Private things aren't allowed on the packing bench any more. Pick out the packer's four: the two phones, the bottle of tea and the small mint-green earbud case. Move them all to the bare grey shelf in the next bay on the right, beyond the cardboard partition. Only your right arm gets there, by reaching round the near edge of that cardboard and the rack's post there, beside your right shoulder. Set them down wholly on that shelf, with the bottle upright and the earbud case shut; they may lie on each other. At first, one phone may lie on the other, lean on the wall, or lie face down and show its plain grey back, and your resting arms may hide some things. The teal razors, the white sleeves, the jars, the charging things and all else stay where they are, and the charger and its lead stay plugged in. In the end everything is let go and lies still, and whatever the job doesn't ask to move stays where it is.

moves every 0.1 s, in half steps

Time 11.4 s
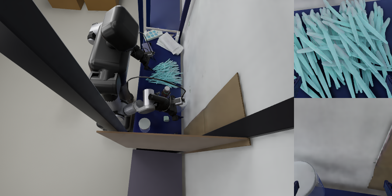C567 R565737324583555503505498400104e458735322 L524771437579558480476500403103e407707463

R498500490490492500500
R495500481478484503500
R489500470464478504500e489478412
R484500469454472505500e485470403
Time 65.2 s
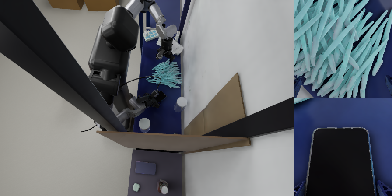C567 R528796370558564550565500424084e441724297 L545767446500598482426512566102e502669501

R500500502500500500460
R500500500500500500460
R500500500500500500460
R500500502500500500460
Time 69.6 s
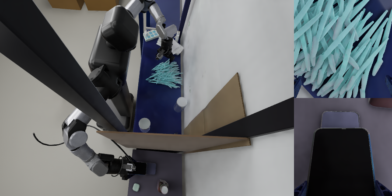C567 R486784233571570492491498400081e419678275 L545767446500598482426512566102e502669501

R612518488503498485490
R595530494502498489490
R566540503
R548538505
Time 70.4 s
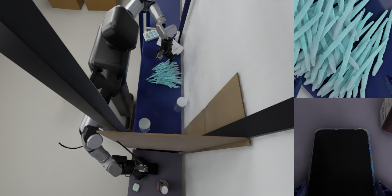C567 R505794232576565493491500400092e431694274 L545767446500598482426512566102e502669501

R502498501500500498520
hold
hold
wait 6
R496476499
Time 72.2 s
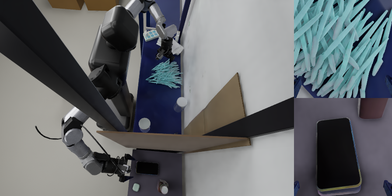C567 R480778232579560486479504402103e411680280 L545767446500598482426512566102e502669501

R440486500501510496500
R476490504501504496500
R490498502
hold
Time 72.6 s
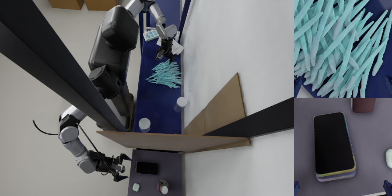C567 R475777232579559483476505403103e407680283 L545767446500598482426512566102e502669501

hold
hold
hold
hold
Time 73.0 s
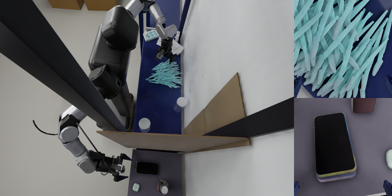C567 R475777232579559484476505403103e407680283 L545767446500598482426512566102e502669501

hold
hold
hold
hold
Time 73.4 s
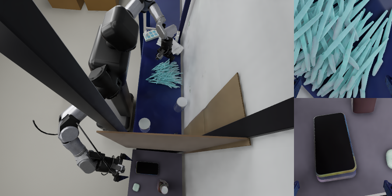C567 R475777232579559484476505403103e407680283 L545767446500598482426512566102e502669501

hold
hold
hold
hold
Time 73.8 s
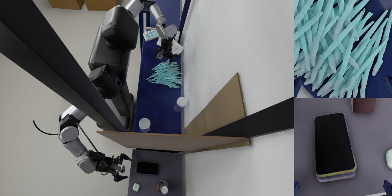C567 R475777232579559484476505403103e407680283 L545767446500598482426512566102e502669501

done
